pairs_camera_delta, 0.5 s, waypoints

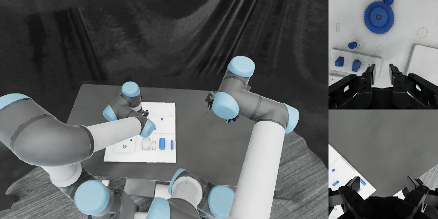R 234 20 844, -1 53 85, 73 59 -36, 85. L -149 65 1107, 0 54 84, 98 -16 11, 26. Camera 1032, 0 -54 -84

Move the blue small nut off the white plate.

R: position x=+0 y=+0 z=+0 | L: position x=+135 y=-27 z=+18 rotation rx=+0.4 ry=-15.0 rz=-23.3 grip=+3
